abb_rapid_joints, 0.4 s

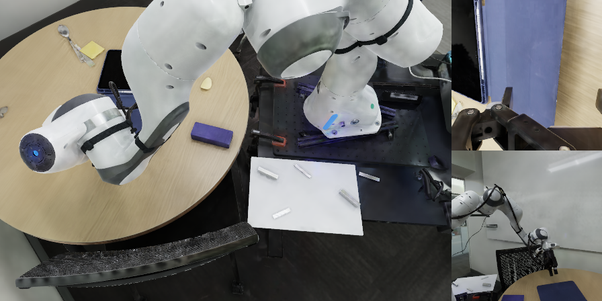R joints 44 47 -25 -97 -17 125 33, 611 131 94, 2 -58 -82, -3 82 -58, 88. Camera 268 542 848, 3 -45 -89, -100 -7 0
MoveAbsJ [44.3,47.0,-25.0,-96.5,-17.2,125.5,33.0], vmax, fine, tool0;
g_MoveTo 88.2;

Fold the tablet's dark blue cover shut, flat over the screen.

MoveAbsJ [44.0,47.9,-24.9,-96.0,-16.9,125.6,32.7], vmax, fine, tool0;
g_MoveTo 48.3;
